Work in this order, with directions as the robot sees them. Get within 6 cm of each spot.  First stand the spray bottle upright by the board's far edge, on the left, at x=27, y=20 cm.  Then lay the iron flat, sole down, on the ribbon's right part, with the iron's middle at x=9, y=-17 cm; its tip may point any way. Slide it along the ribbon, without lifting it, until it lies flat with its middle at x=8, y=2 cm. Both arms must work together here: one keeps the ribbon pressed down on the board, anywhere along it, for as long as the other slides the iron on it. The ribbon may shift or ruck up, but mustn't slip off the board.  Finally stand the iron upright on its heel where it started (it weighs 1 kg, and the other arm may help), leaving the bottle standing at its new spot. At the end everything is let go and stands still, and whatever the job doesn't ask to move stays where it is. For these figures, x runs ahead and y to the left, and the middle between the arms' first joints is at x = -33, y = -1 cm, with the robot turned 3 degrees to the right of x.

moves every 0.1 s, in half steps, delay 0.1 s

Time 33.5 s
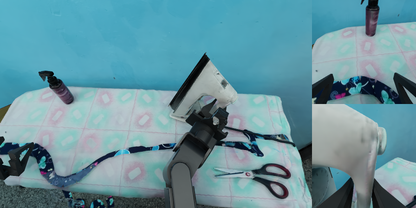C558 R541614322557502582579525444027e522623210 L394620299517550585598500480099e370616184

R500500500500500500521
R484490503502496502505
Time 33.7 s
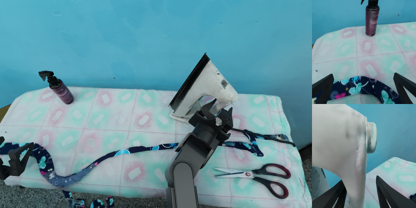C558 R544616322559503581578524442047e523623210 L394620299517550585598500480099e370616184

R480490503
R482488503
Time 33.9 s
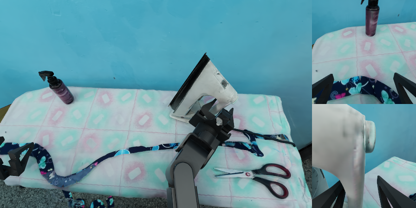C558 R544616322559504581578523442049e523623210 L394620299517550585598500480099e370616184

R488492501
R483490489
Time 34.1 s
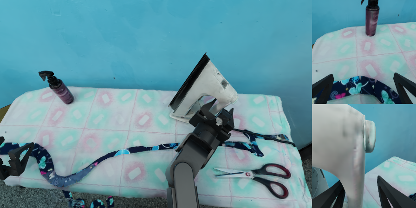C558 R544616322559504581578524442049e523623210 L394620299517550585598500480099e370616184

R474494478
R461494457
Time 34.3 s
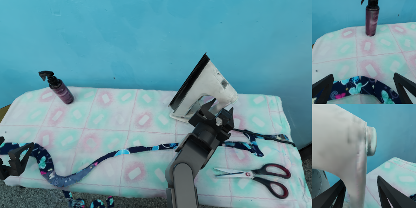C558 R543615321558503581578524443049e523623209 L394620299517550585598500480099e370616184

R452492445
R457488453
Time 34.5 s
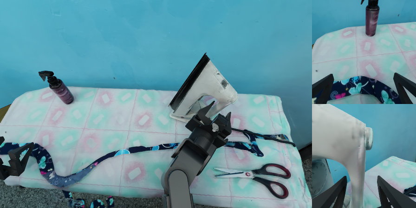C558 R540614316559504581578523442049e521624205 L394620299517550585598500480099e370616184

R457468455
R456452447e498504472
